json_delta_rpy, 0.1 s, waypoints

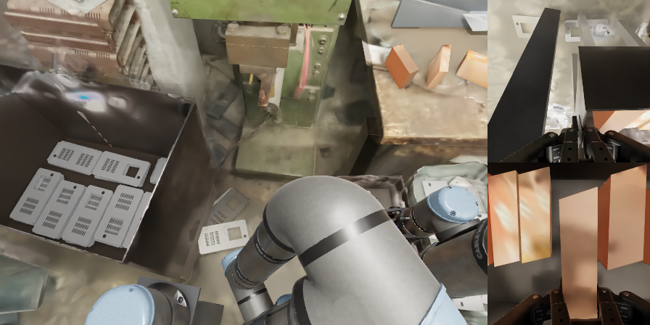R 312 -269 -100, 0 5 -100, 99 15 1, 34. L 94 -191 -98, 11 -64 -76, 99 17 0, 6. Camera 60 57 762, 45 14 -88, 18 -98 -7

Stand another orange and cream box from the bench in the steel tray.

{"right": {"position": {"x": -9.6, "y": 0.0, "z": -37.9}, "rotation": {"roll": 0.1, "pitch": 0.0, "yaw": 0.6}, "grip": 0.00}, "left": {"position": {"x": -0.4, "y": 0.3, "z": 0.1}, "rotation": {"roll": 0.1, "pitch": -0.1, "yaw": 0.1}, "grip": 0.00}}
